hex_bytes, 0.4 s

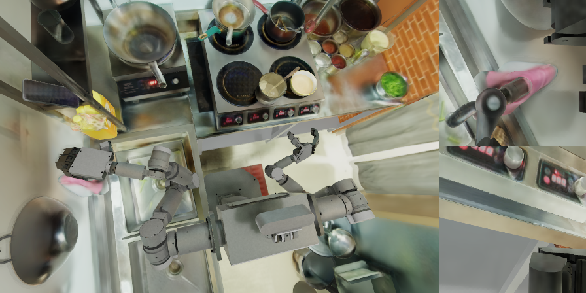R 585 1108 318, -21 36 91, -95 -30 -10, 124, tips -60 -29 152, -103 -169 146, -78 -190 142, -6 -90 64. L -422 821 95, -17 98 -4, -95 -18 -25, 93, tips -59 62 142, -78 164 130, -57 191 129, -11 105 33. Camera 1399, 10 97 21, 100 -10 0

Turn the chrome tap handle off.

8008008008008008001188047CF7F883384780B8368508108008008007D483282B80380880146D800800800800800800800800800800800800
